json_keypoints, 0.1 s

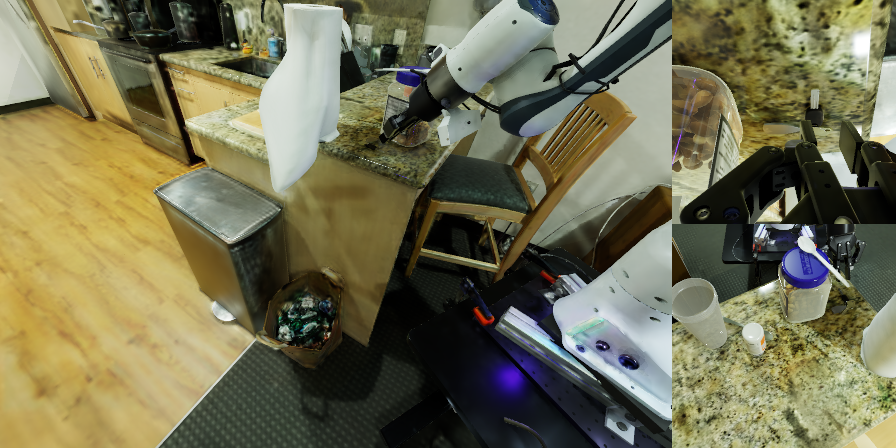R 521 174 50, 61 16 -78, -26 97 0, 24. Camera 20 599 325, 64 -38 -67, -46 -88 6
{"arm": {"points": [448.5, 154.3, 143.4, 526.8, 152.2, 49.8, 515.4, 195.1, 49.9]}}

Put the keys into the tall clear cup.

{"arm": {"points": [451.0, 156.5, 139.9, 529.6, 153.8, 46.6, 518.7, 196.4, 46.6]}}
